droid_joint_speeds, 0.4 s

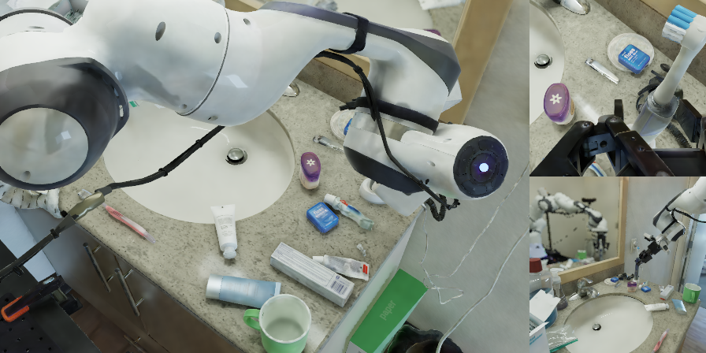R joints -8 44 -26 -85 71 115 62, 730 -207 143, 46 54 -71, 77 -63 2, 55. Camera 132 -474 874, 44 41 -80, 68 -74 0

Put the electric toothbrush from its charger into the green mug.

[0.00, 0.00, 0.00, 0.00, 0.00, 0.00, 0.00, 0.36]
